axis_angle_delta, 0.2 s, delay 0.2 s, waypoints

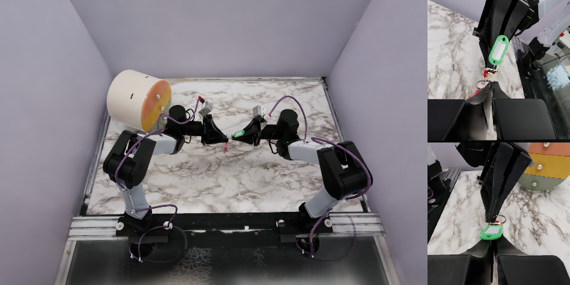R 292 -47 189, 5 100 -1, 100 -5 -2, 2. L 290 -4 184, -6 -100 -1, -89 5 46, 4. Camera -173 44 954, 50 -1 -87, -2 -100 0

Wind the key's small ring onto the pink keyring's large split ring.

right position: 0.0 0.0 0.0; rotation: 0.51 0.36 0.78 0.5; gripper: 0.0
left position: -0.4 -0.8 0.6; rotation: 0.75 -0.63 0.20 0.9; gripper: 0.0
